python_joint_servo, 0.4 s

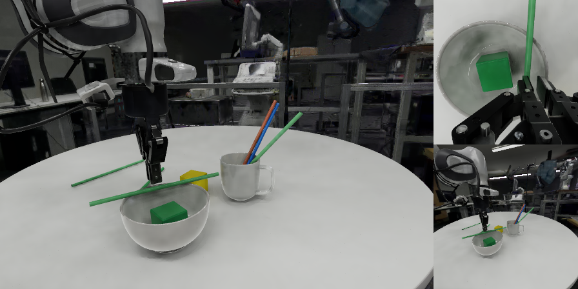R joints -16 0 -3 -149 2 150 17, 419 -143 112, 0 0 -100, 59 81 0, 14. Camera 57 -455 300, 86 43 -28, 44 -90 -4
arm.servo_j([-0.272, 0.002, -0.054, -2.598, 0.028, 2.611, 0.290])
arm.gripper.move(0.014)

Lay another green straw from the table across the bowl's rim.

arm.servo_j([-0.150, 0.054, 0.091, -2.506, 0.015, 2.569, 0.538])
arm.gripper.move(0.030)
